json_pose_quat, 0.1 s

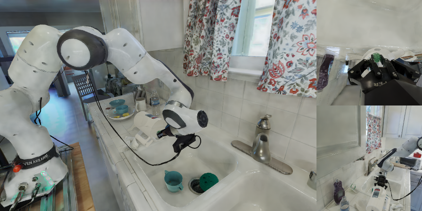R 544 -29 41, -10 82 -57, -99 -12 0, 29. Camera 171 -684 532, 46 80 -39, 85 -52 -8
{"arm": {"position": [0.544, -0.029, 0.041], "rotation": [0.309, -0.662, 0.588, 0.347], "gripper": 0.029}}

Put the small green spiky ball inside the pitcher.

{"arm": {"position": [0.539, -0.016, 0.038], "rotation": [0.308, -0.658, 0.597, 0.341], "gripper": 0.000}}
